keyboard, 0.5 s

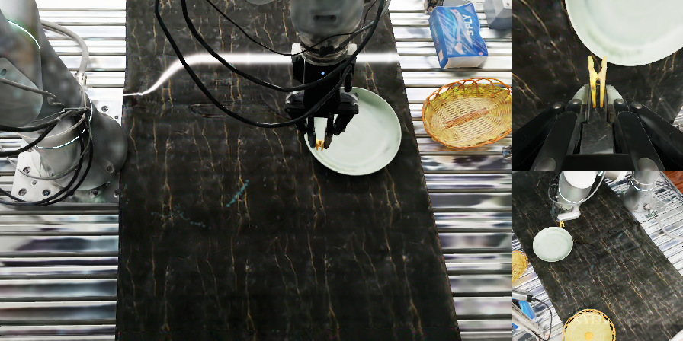R 127 727 326, 10 94 -34, 99 -14 -10, 13. Camera 842, 2 94 35, 100 -2 0

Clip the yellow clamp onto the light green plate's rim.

> a32 f4 w49 k23 e8 l11 x13
